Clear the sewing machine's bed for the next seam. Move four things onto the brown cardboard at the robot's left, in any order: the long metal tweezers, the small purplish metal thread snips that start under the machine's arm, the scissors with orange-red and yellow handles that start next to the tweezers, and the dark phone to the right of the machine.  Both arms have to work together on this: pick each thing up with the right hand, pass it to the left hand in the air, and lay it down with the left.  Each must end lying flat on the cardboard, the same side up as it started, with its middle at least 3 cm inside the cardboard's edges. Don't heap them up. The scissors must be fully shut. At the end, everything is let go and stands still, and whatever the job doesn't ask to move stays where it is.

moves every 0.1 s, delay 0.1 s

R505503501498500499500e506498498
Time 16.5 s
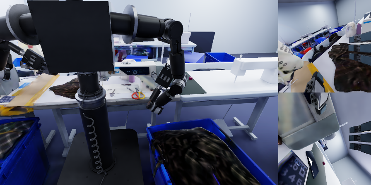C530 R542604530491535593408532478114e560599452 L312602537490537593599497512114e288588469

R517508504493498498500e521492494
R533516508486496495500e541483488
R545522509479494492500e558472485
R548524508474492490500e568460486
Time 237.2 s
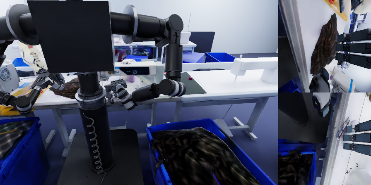C530 R458645487507598482458487410086e536576404 L361621495540585536447489584048e283586427

R510499502500506500500
R512500504500507499500e500502502
R514500504500508499500e500503502
R514500504500508501500
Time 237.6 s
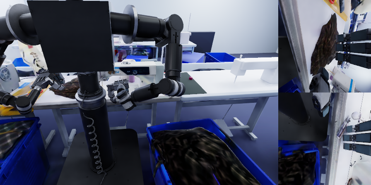C530 R463645487506598481449487415086e534575403 L361621495540585536447489584048e283586427

R511500503500506500500
R511500503500506500500
R512499504500507500500
R514500504500508500500
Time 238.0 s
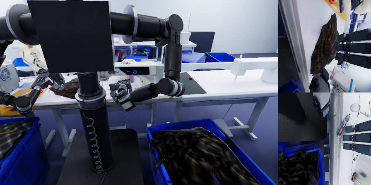C530 R469645489503598481440487421086e534575403 L361621495540585536447489584048e283586427

R514500504500508500500e500504504
R511500504500506500500e502506505
R510500504500506500500
R511499503500506500500
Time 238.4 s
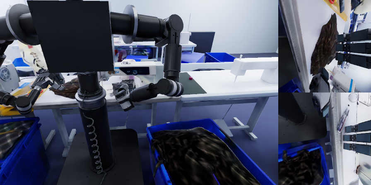C530 R473645491502598480433486427085e533575404 L361621495540585536447489584048e283586427

R511499503500506500500
R510500503500506500500e500505505
R508500503500505500500e502507506
R507500503500504500500
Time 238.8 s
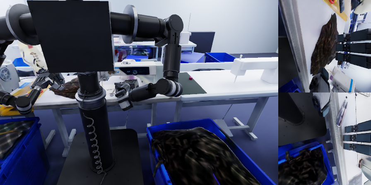C530 R478645492500598480426486434085e532576404 L361621495540585536447489584048e283586427

R507500502500504500500
R506500502500504500500
R505499502
R505499502501502500500e505507505
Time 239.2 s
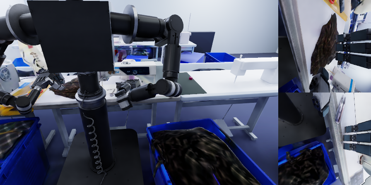C530 R480645493500598480423487437085e532577405 L361621495540585536447489584048e283586427

R505500501500503500500e505508507
R505500502
R504500502500502500500
R503500501
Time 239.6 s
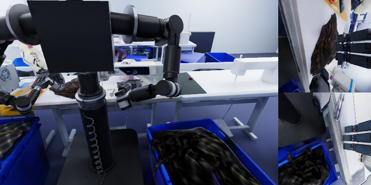C530 R482645493499598480421487440085e533578407 L361621495540585536447489584048e283586427

R503499501500502500500
R503499501
R503500501501502500500e504507506
R502500501e505508507
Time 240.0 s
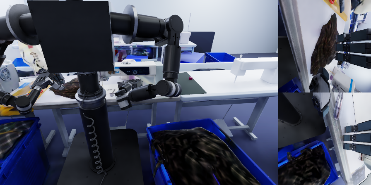C530 R483645494498598480420487442085e533578407 L361621495540585536447489584048e283586427

R502499502
R503500501500501500500
R503500501
R502500500500502500500
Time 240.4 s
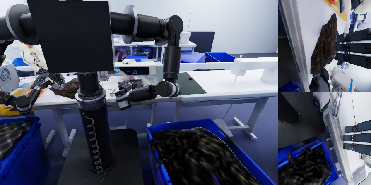C530 R484645494498598481419487443085e533580408 L361621495540585536447489584048e283586427

R502500500
R503500501e505506506
R503500501500501500500e505507507
R503499502
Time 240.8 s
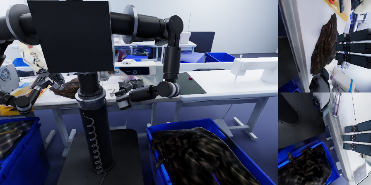C530 R485645494498598481418487444085e534581409 L361621495540585536447489584048e283586427

hold
hold
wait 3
R486498499501494502500e504502502
R455493493503479506500e518508507
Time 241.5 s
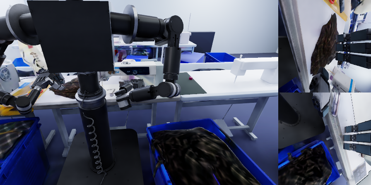C530 R485645494498598481418487444085e536582410 L361621495540585536447489584048e283586427

R435491481504468507500e529511512
R450494478503473505500e524509510
R480498488501488502500e512503505
R498500498
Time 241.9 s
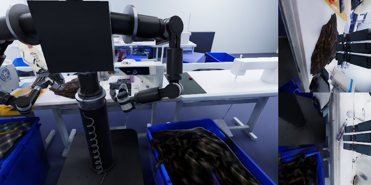C530 R464642487495599484444484418085e543585414 L361621495540585536447489584048e283586427

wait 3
R500501500
R500502500
R500502500
R500502500
R501503500
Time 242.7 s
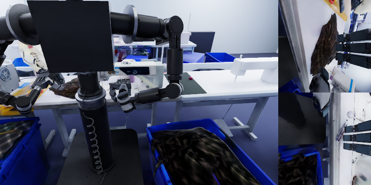C530 R464642488496599484445484418085e544586414 L361621495540585536447489584048e283586427

hold
R500501500
R500502500
R500503500
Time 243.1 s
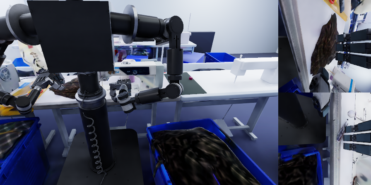C530 R465643488496599484445484418085e544586414 L361621495540585536447489584048e283586427

R500502500
R500502500
R500502500
R501502500
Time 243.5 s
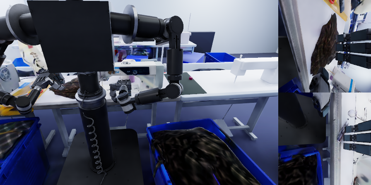C530 R465644488496599484445484418085e544586415 L361621495540585536447489584048e283586427

R501503500
R500503500
R500502500
R501502500
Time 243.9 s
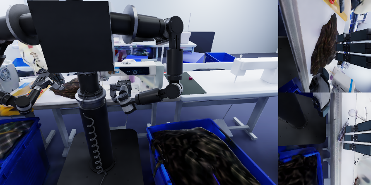C530 R465645488495599484445484418085e544586415 L361621495540585536447489584048e283586427

R501502500
hold
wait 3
R502501500500501499500
R505502500500502497500
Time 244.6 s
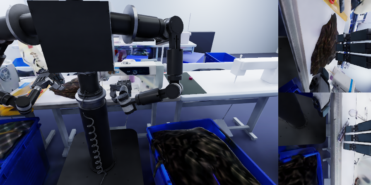C530 R465645488495599484445484418085e544586415 L361621495540585536447489584048e283586427

R510502501500504497500
R513501503500507498500
R512501502500507499500
R513501502500506500500
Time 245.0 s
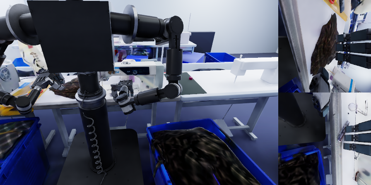C530 R469645489497599485439486422085e542586414 L361621495540585536447489584048e283586427

R513500503500507500500
R514501503499508500500
R514501503499508500500
R508501502500505500500
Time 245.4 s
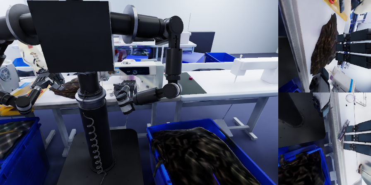C530 R474645490495599485431486429085e541585413 L361621495540585536447489584048e283586427

R508500502500505500500
R511500503500506499500
R511501503500506499500
R509501502500505500500
